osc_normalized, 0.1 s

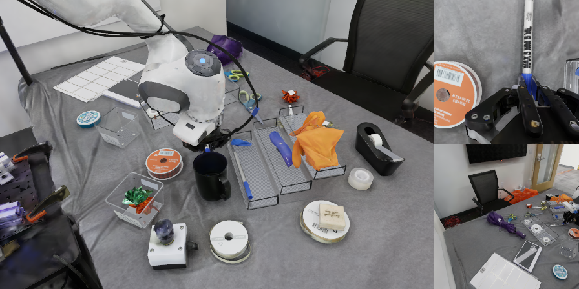R 578 -195 18, 13 28 -95, 91 -42 0, 15. Camera 273 -745 601, 39 64 -66, 82 -57 -6

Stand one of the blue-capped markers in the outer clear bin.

[0.000, 0.001, 0.018, 0.000, 0.000, 0.000, 1.00]
